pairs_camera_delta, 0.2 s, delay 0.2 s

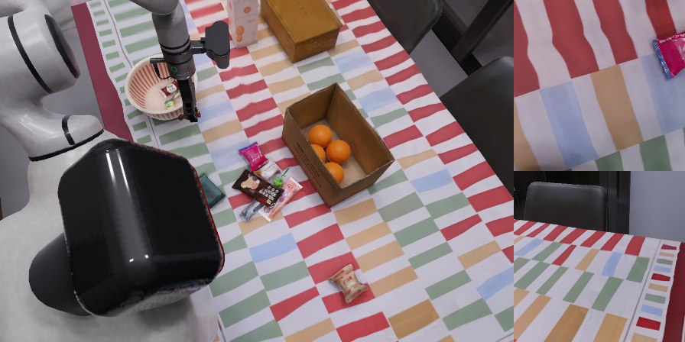R 307 454 545, 55 -34 77, 73 64 -24, 62. L -154 -138 830, 1 51 86, 9 86 -51, 17. Camera 829, 0 -39 -92

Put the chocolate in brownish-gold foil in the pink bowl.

L: position x=-43 y=-46 z=+17 rotation rx=+4.4 ry=-2.0 rz=+0.5 grip=-17
